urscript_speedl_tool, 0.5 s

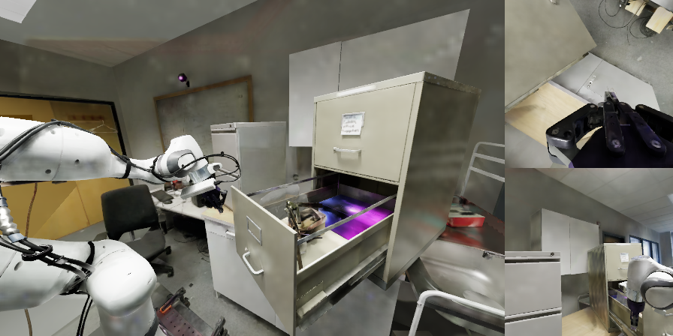R -154 341 641, 33 94 11, -94 31 12, 0. Camera 639, -1 24 97, 100 5 0

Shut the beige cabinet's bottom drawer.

speedl(in_tool([0.099, -0.141, -0.117, 0.11, 0.14, 0.47]), a=5)
rq_move(255)
